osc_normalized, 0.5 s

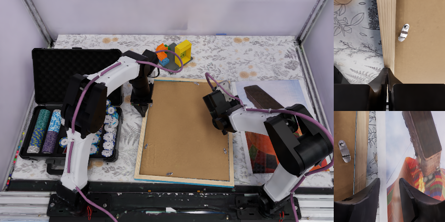R 326 -249 36, 65 -44 -62, 3 -80 60, 31. L 340 111 33, -2 -5 -100, -10 -99 5, 0. Camera -186 -5 929, 51 3 -86, 2 -100 -2

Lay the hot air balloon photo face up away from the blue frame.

[-0.001, 0.125, 0.027, 0.002, 0.003, 0.004, 0.29, 0.000, 0.000, 0.000, 0.000, 0.000, 0.000, 1.00]
